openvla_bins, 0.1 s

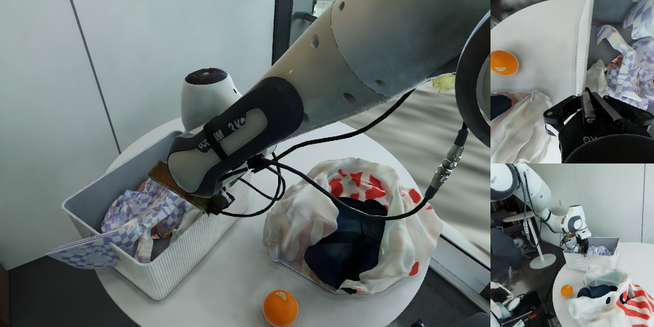R -86 110 748, -6 73 68, -82 -42 38, 4. Camera 706, 0 -77 -64

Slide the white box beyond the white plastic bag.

127 122 128 125 131 126 0
